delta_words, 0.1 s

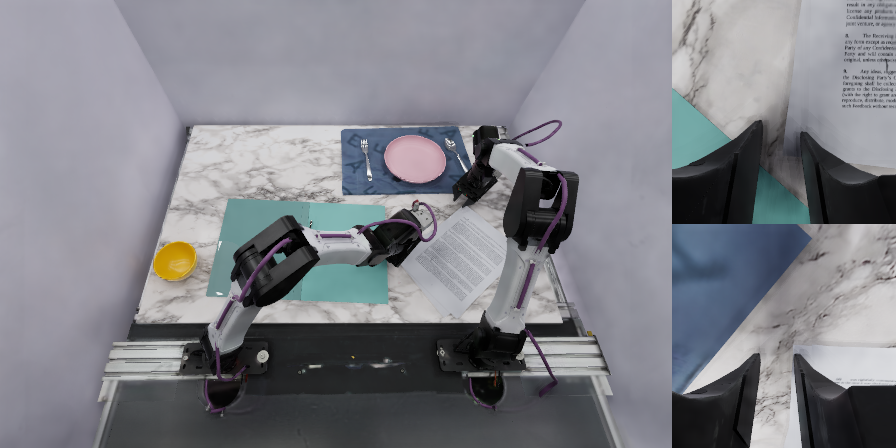R 391 834 559, 16 97 19, 66 4 -75, 28. L 177 834 390, 51 73 45, 66 0 -75, 29. Camera 852, 0 87 49, 100 0 0

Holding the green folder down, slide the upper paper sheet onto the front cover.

R right 2 down 7 near 4 tipnear 1 tipright 1 L left 2 down 5 away 1 tipleft 1 open 1
